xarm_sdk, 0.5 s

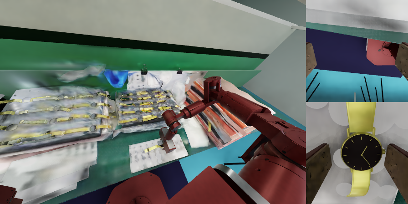R 329 -285 20, 0 0 -100, 99 -16 0, 51. L 364 415 114, -19 -2 -98, 1 -100 2, 74. Base. Head -28 50. Camera 220 -36 683, 57 -41 -72, -44 -88 15
right.set_servo_cartesian([329.3, -284.5, 20.3, 179.9, 0.0, 80.9])
right.set_gripper_position(583)
left.set_servo_cartesian([363.6, 414.6, 114.0, 178.9, 10.8, 0.4])
left.set_gripper_position(849)
base.move(0.0, 0.0, 0.0)
head.move(-27.9, 50.0)

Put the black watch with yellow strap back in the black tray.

right.set_servo_cartesian([330.4, -283.9, 47.8, 179.8, -0.2, 81.1])
right.set_gripper_position(588)
left.set_servo_cartesian([363.7, 414.9, 114.2, 178.9, 10.9, 0.4])
base.move(-0.2, 0.0, 0.0)
head.move(-27.8, 49.9)
